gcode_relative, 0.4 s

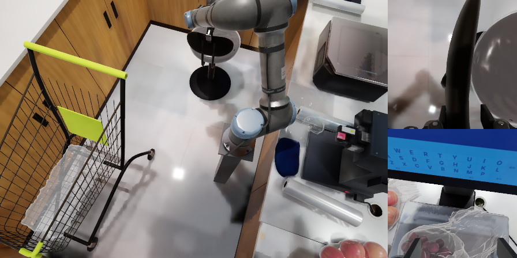R 380 -385 411, 48 1 -88, 1 -100 0, 87. L -261 942 -24, 0 0 -100, 4 100 0, 43. Camera -113 -96 1048, -9 39 -92, 97 23 0

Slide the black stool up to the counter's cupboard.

T1 G91 G1 X0.0 Y0.0 Z0.0 A0.0 B0.0 C0.0 S87.2
T2 G91 G1 X3.4 Y2.2 Z6.5 A0.0 B0.0 C0.7 S12.1
